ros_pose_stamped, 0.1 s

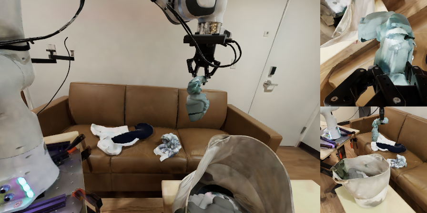R 619 -83 633, 4 3 -100, -44 90 1, 38. Camera 156 -459 722, 53 77 -36, 83 -55 7
pose: {position: {x: 0.6189, y: -0.0826, z: 0.6335}, orientation: {x: -0.226, y: 0.974, z: 0.010, w: 0.022}}
gripper: {position: 0.0381}

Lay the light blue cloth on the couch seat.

pose: {position: {x: 0.6116, y: -0.0015, z: 0.5969}, orientation: {x: -0.222, y: 0.974, z: 0.010, w: 0.034}}
gripper: {position: 0.0002}
